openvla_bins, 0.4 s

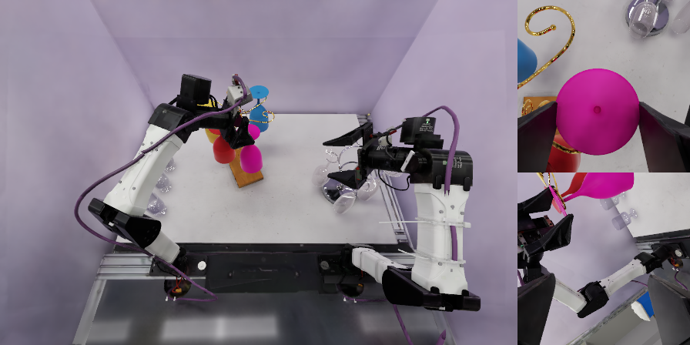R 193 -35 567, -67 -16 73, 26 87 42, 90. L -35 -126 661, 83 -4 56, 38 77 -52, 75. Camera 858, 0 -51 -86

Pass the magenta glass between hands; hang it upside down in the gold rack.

128 128 128 128 128 128 255 129 128 128 128 128 128 176
